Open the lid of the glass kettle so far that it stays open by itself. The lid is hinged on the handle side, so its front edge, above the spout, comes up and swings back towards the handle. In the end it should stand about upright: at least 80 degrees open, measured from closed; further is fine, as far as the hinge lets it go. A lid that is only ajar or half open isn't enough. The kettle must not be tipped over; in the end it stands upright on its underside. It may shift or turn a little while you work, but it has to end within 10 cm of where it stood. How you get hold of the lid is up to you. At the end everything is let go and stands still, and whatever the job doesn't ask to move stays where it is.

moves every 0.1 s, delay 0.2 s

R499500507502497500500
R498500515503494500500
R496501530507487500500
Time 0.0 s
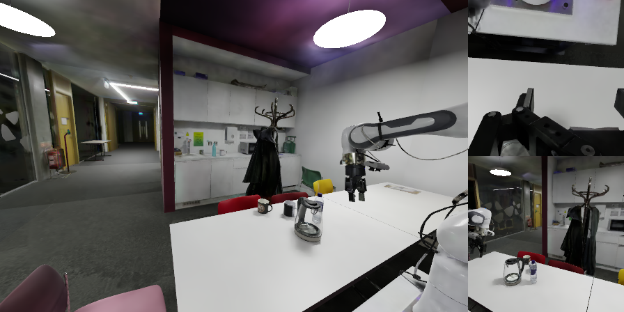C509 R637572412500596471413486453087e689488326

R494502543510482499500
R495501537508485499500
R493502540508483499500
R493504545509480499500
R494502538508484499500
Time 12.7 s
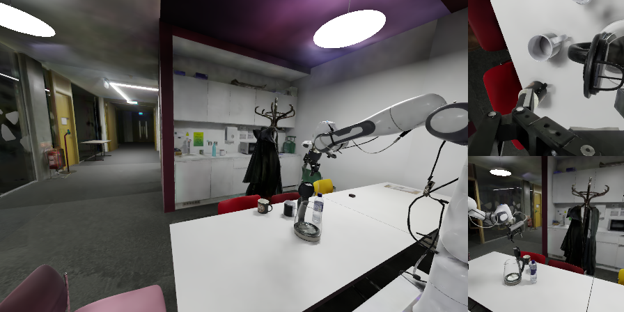C509 R621561502494593536509537407087e669484369

R501500502499501497500
R501500502500501497500
R501499503
R500499504
R500499504
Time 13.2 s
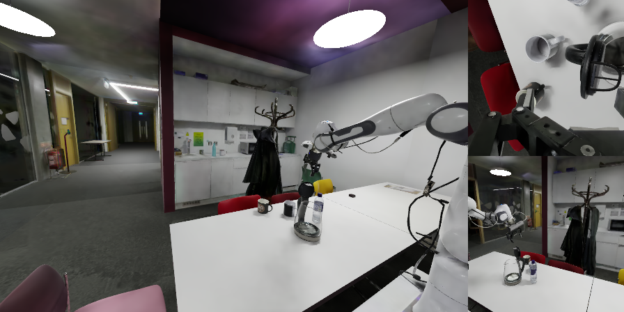C509 R621561501495593535510536407087e669484369

R501500504
R501501504
R501502503
R500501502
hold
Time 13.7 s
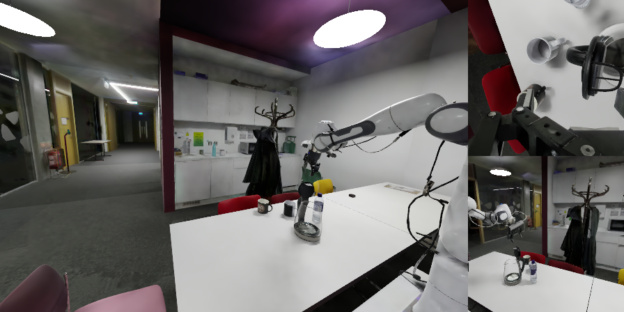C509 R621561501496593536510536407087e669484369

hold
hold
hold
hold
hold
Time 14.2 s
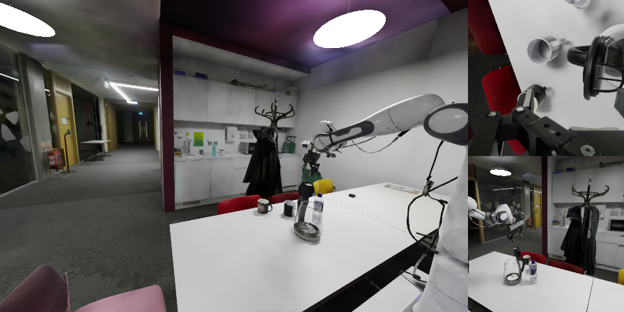C509 R621561502497593536510536407087e668484369

hold
hold
hold
hold
hold
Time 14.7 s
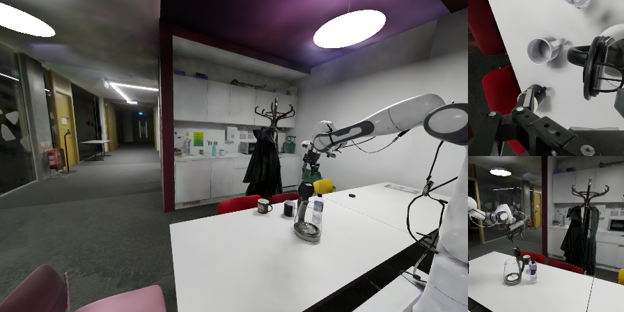C509 R621561502497593536510536407087e668484369

hold
hold
hold
hold
hold
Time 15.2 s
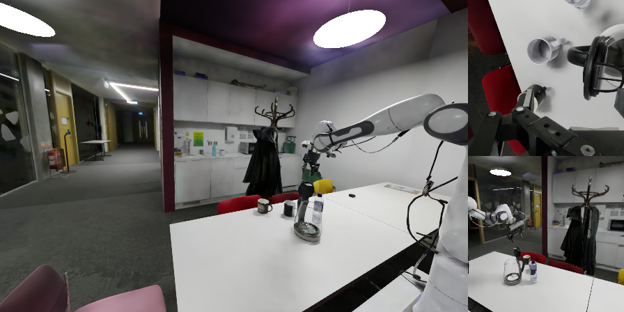C509 R621561502497593536510536407087e668484369

done
